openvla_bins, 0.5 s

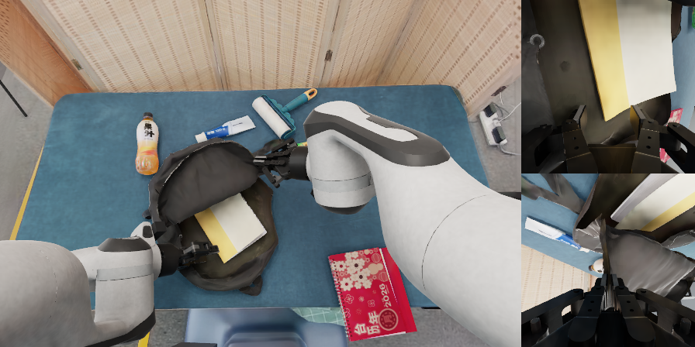R 3 -29 732, -74 -6 67, -40 83 -38, 4. L -143 215 796, 67 9 73, 66 -53 -54, 50. Camera 863, -2 -40 -92

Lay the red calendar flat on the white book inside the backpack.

128 128 128 128 128 128 1 170 119 110 122 150 146 197
